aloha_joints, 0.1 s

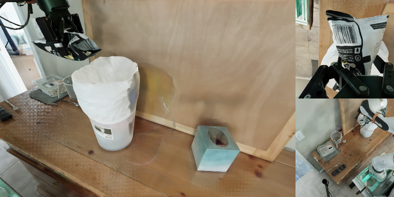R joints -24 -29 8 -121 -7 97 61, 393 -142 378, 4 -18 -98, 97 23 0, 72. Camera 75 -559 525, 75 34 -56, 44 -90 5
[-0.421, -0.501, 0.143, -2.116, -0.117, 1.697, 1.060, 0.82]

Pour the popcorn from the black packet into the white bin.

[-0.422, -0.493, 0.144, -2.109, -0.106, 1.693, 1.061, 0.62]
